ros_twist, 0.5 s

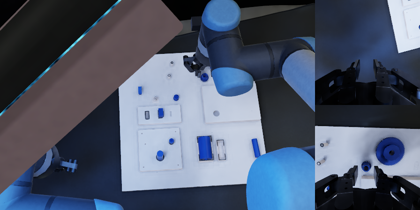R 575 -192 55, 0 0 -100, -22 -97 0, 31. L 407 226 198, 9 -4 -100, -46 -89 0, 27. Camera 186 61 1058, 31 -9 -94, -29 -96 0

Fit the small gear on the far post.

right_twist: {linear: {x: -0.002, y: 0.000, z: -0.027}, angular: {x: 0.00, y: 0.00, z: 0.00}}
right_gripper: {position: 0.031}
left_twist: {linear: {x: 0.000, y: 0.000, z: 0.000}, angular: {x: 0.00, y: 0.00, z: 0.00}}
left_gripper: {position: 0.027}
